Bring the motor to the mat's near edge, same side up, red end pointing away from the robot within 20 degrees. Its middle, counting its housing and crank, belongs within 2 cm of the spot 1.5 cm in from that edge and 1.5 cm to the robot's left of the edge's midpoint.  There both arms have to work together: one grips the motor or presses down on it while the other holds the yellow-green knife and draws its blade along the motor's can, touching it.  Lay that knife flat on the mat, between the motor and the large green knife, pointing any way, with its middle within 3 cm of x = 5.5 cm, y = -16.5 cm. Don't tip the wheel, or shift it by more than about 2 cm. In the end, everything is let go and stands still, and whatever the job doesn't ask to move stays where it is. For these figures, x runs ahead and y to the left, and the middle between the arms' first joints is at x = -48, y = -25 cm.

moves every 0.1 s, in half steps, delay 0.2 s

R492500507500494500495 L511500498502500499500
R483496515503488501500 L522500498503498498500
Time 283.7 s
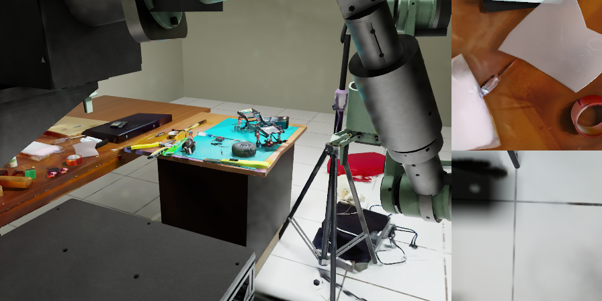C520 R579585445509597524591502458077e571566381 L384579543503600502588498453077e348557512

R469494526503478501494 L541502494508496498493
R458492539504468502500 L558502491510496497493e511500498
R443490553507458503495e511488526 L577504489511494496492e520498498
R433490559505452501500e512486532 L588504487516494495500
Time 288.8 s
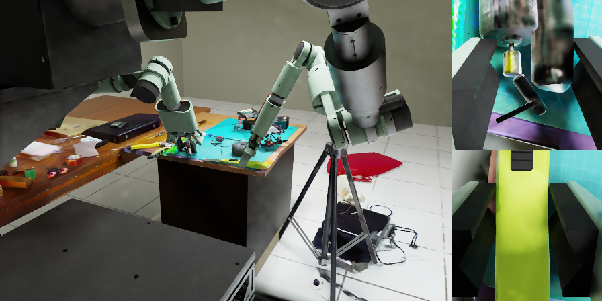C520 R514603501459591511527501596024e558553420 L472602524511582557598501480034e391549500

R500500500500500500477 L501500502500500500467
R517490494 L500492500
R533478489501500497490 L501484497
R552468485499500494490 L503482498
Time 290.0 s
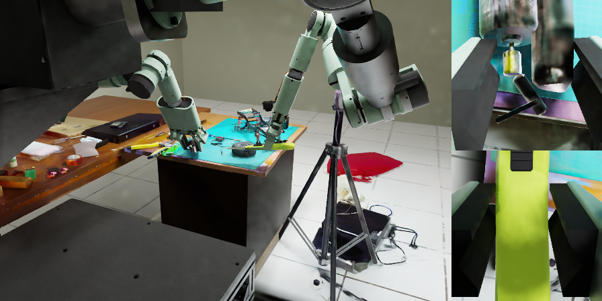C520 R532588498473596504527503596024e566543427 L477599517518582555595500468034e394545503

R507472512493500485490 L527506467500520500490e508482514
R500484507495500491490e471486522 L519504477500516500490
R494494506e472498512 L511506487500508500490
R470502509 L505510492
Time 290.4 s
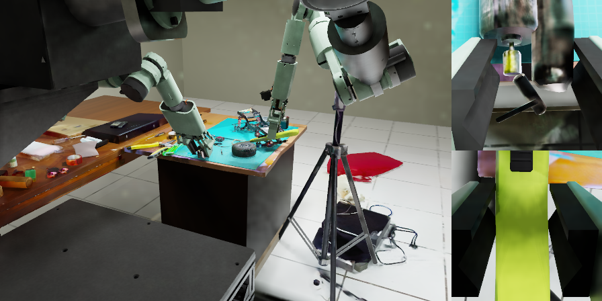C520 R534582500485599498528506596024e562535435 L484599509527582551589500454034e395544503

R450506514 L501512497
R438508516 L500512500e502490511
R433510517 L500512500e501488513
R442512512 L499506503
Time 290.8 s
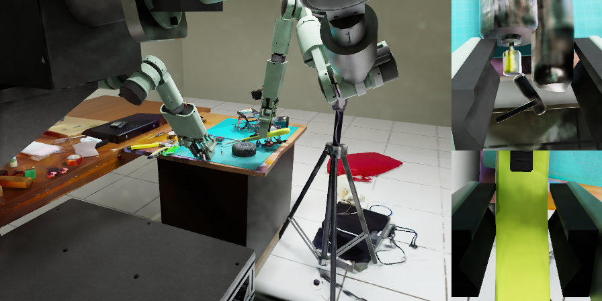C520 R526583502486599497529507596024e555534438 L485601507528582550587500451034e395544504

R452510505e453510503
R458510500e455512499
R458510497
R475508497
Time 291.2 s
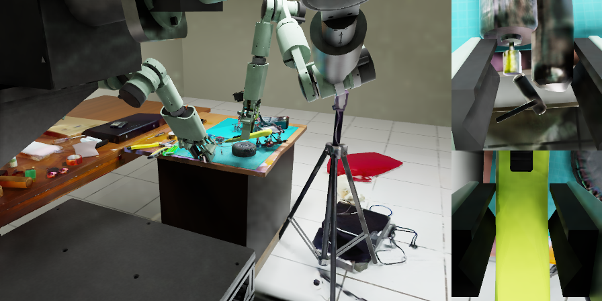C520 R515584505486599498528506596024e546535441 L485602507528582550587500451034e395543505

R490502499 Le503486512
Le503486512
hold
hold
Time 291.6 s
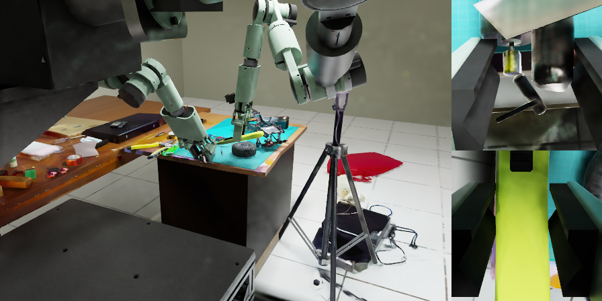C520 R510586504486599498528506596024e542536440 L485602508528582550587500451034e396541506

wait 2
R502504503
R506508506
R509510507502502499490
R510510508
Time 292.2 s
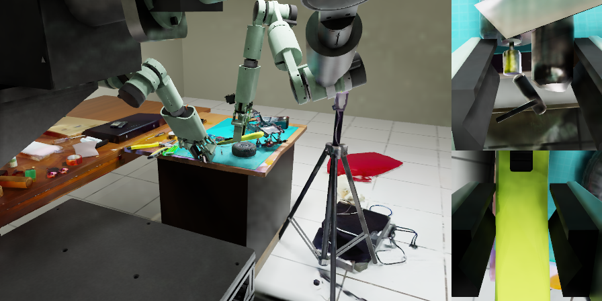C520 R510586505486599498528506596024e542536440 L485602508528582550587500451034e396541506

R507508508
R503506505e487502501
R502504503e484502500
R502504503
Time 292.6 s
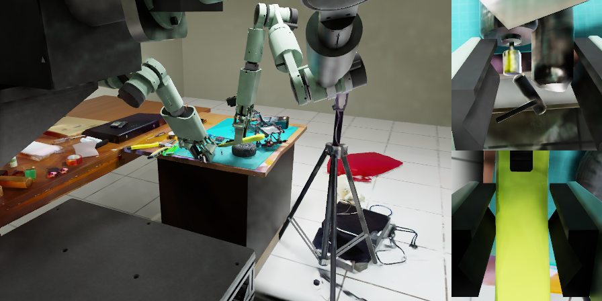C520 R512588506486599499529505596024e542536440 L485602508528582550587500451034e396541506

R501504506
R504504507
R506502510
R507502515
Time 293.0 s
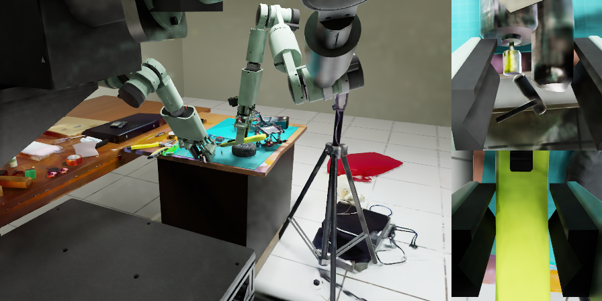C520 R512588508486599499529505596024e541536441 L485602508528582550587500451034e396541506

R506502517500504500490
R506502517e485492507
R506500517502502499490e485492507
R505500516
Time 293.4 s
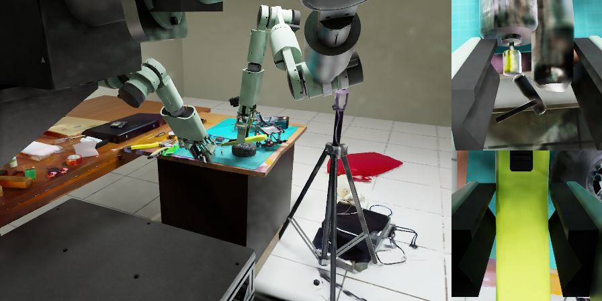C520 R514589511486599499530505595024e541534442 L485602508528582550587500451034e396541506

R504500514499502498490
R505500513
R503500510
R502500508502502499490
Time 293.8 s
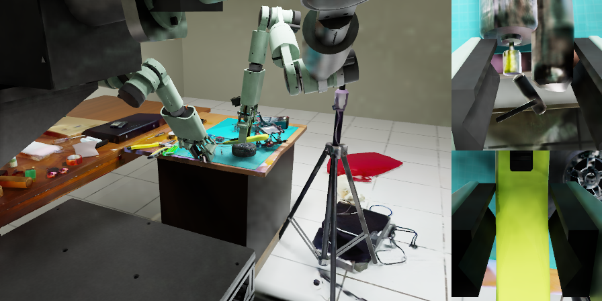C520 R515590514486599499531505595024e539532443 L485602508528582550587500451034e396541506

hold
hold
hold
hold
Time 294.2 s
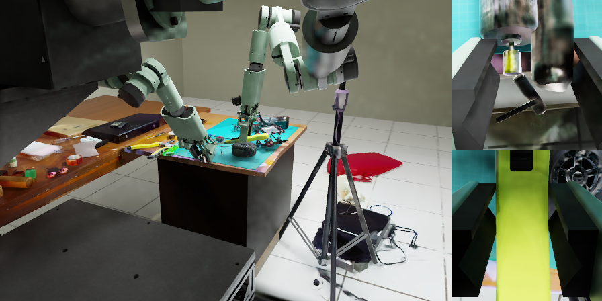C520 R515590515487599500532505595024e539531444 L485602508528582550587500451034e396541506

R502492499 L500500500500500500515
R502482499 L500500500500500500515
R500474500499500503490 L500498500500500500514
R501468502 L500496500500500500506
R498478501 L498482497
R498490501501502502490 L495466491e508480514
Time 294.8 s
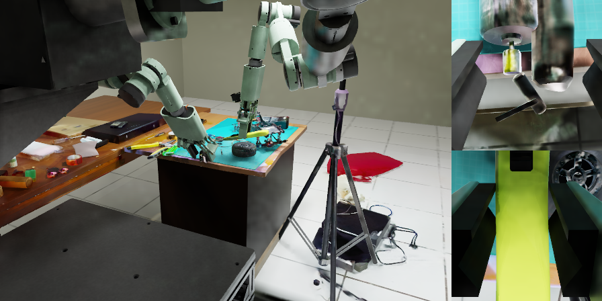C520 R515586515487599499532505595024e539530445 L485602508528582550587500451046e396540506

R496496498502512503490 L492454491e510476517
R492500495504520502490e484526484 L491448493
R486506492505528501490e477540477 L489458497
R478508490507536503490 L487468501
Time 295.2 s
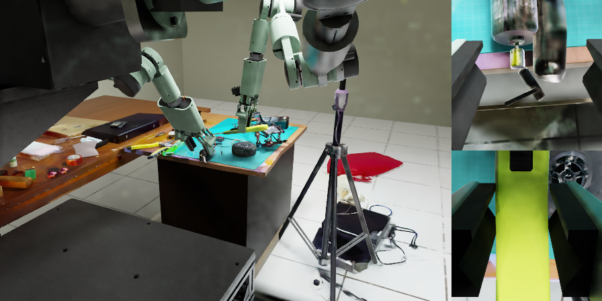C520 R515583515486599502538504592024e539531444 L483595506528582550587501451046e397537508

R472510491509540504490 L466472513
R465512493510546505490 L448474526
R456514496510550505490 L425476538
R452516501512554504490 L410478545
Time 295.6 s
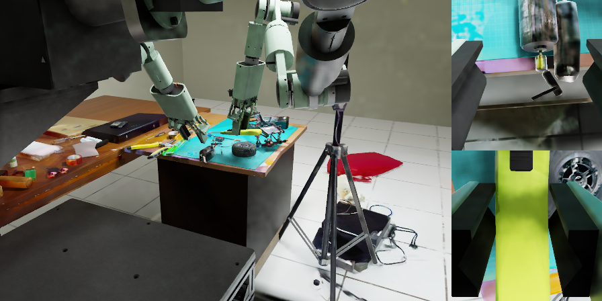C520 R510584514485598513564500577024e533540438 L478587508528582550587500451046e394536512

R444516508512556504490 L400480551
R440516513512556504490e450524471 L392482553
R437512519512554504490e456514482 L392484553
R438512525511552503490 L396486553e387518521
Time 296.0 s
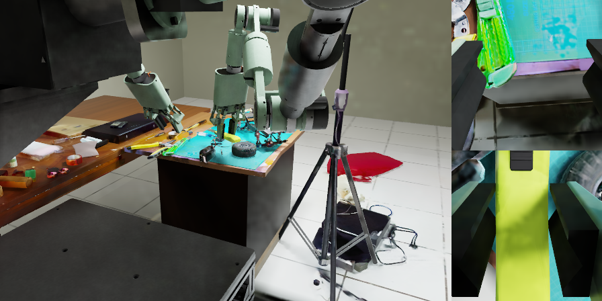C520 R499587515491596527591498541024e521548430 L458582517528582550587500451046e378537522

R439512530511550503490 L408488546e395522507
R440510532509546504490e457484507 L418492538
R450508533508540502490e476474519 L443494529
R458504535507534500490 L462496518
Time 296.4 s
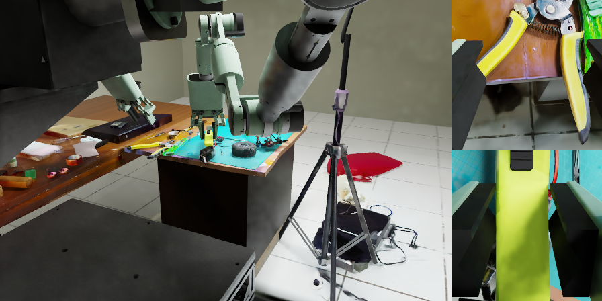C520 R486590521501593536600499500024e510549428 L437579527528582550587500451046e357540526

R468502524505526501490 L482498509e480552458
R475500517503518501490 L495504499
R484510512502514499490e505480520
R490516506502508499490
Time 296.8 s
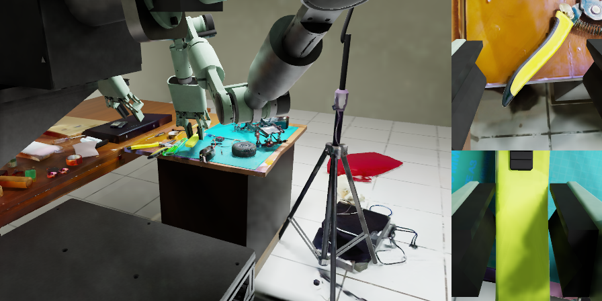C520 R478592527509592539597501475024e505544431 L430579531527582551587501451046e348545523

R493528504500506500490
R495538503500506500490 Le501518483
R496534500500504500490 Le501522478
R496530500
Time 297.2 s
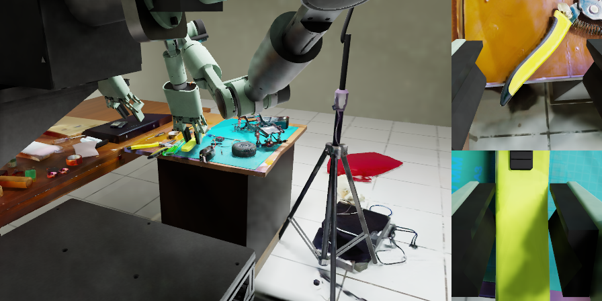C520 R476597528513591539595501468024e505542433 L430578531528582551587501451046e348545522

R498520501
R500514500
R500510500e512496509 Le502520480
R500506500e514494512 Le501522478
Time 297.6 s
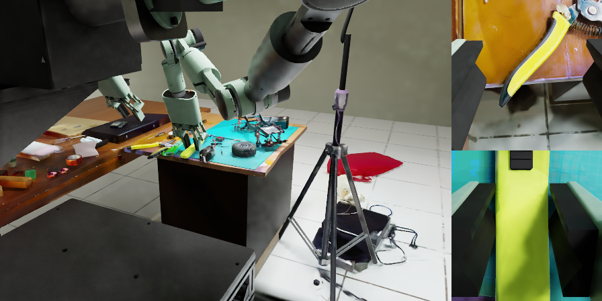C520 R475602529513591540594501467024e506542433 L430578531528582551587500451046e348548520

hold
hold
hold
hold
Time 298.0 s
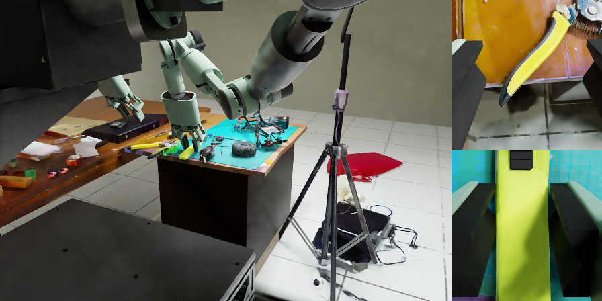C520 R475602529512591540594501467024e507542434 L430578531528582550587500451046e348550518

hold
hold
hold
hold
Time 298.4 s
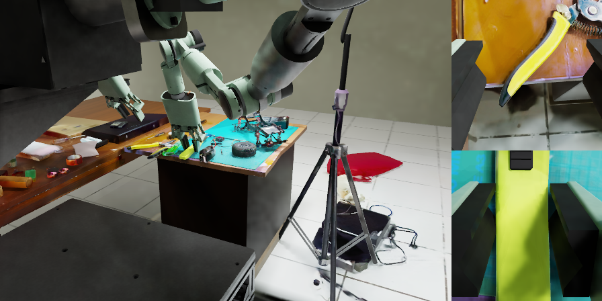C520 R475602529512591540594501467024e507542434 L430578531528582551587500451046e348550518

R500502500500500500519
R500500500499500498519
R500500500499500498517
R500500500500500500505
hold
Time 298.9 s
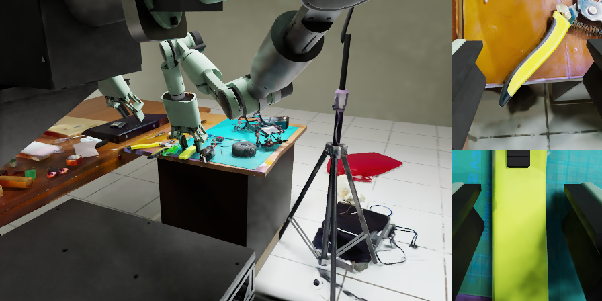C520 R475603529513591539594501467041e507542434 L430578531528582551587500451046e348550518

hold
hold
R499486498
R498474497
R497460495
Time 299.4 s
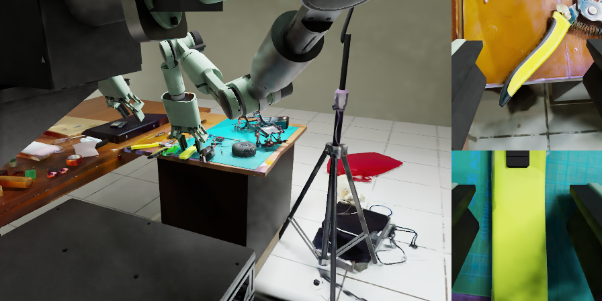C520 R475603528513591539594501467041e507542434 L430578531528582551587500451046e348550518

R497450495
R506444487
R515440479
R530438473e538498512
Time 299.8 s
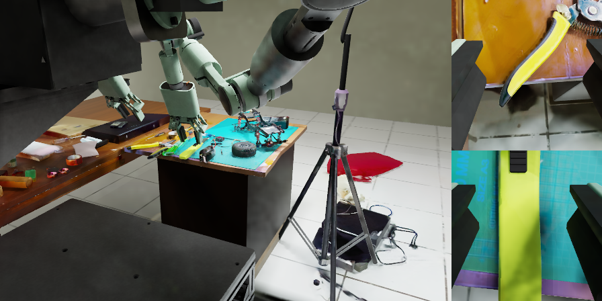C520 R475594527513591539594500467041e508540435 L430578531528582551587500451046e348550518

R539434467e545498513
R534450475
R524466481
R513484490
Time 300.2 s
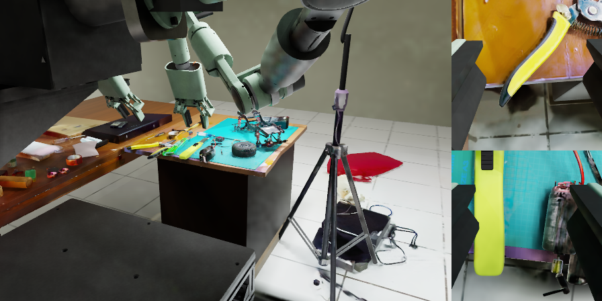C520 R481580521513591539594501467041e514540437 L430578531528582551587500451046e348550518

R503496498
hold
hold
hold
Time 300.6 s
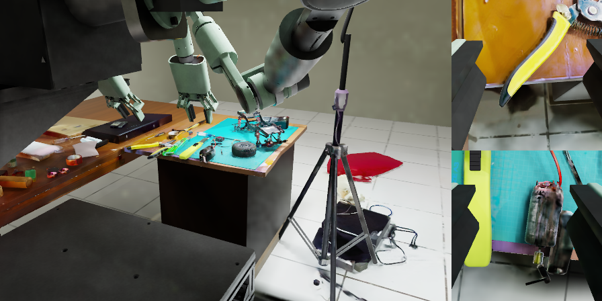C520 R483577519513591539594500467041e515540437 L430578531528582551587500451046e348550518

hold
hold
hold
hold
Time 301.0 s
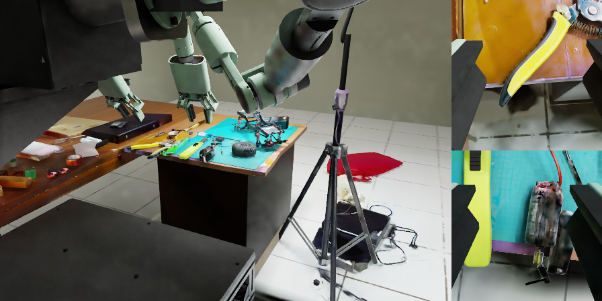C520 R483577519513591539594500467041e515540437 L430578531528582551587500451046e348550518

hold
hold
hold
hold
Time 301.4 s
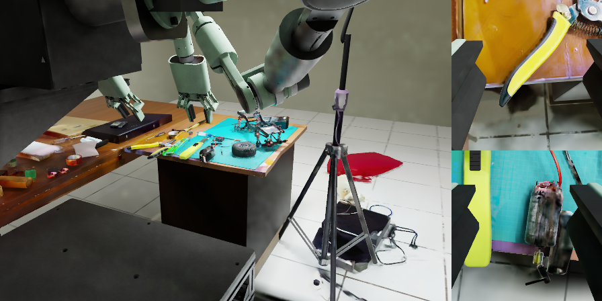C520 R483577519513591539594500467041e515540437 L430578531528582551587500451046e348550518

hold
hold
hold
hold
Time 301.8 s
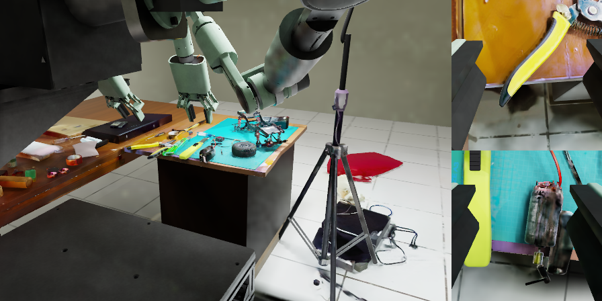C520 R483577519513591539594500467041e516540437 L430578531528582551587500451046e348550518

done
